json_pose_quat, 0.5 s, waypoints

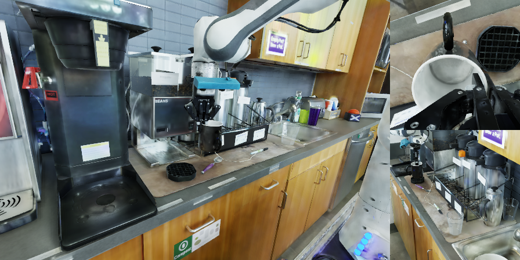R 476 212 329, 1 -1 -100, 33 95 -1, 7. Camera -17 631 504, 75 -60 -27, -61 -79 5
{"arm": {"position": [0.476, 0.212, 0.329], "rotation": [0.008, 0.165, 0.986, -0.005], "gripper": 0.007}}

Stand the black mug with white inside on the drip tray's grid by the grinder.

{"arm": {"position": [0.507, 0.315, 0.281], "rotation": [-0.002, 0.232, 0.973, 0.001], "gripper": 0.000}}
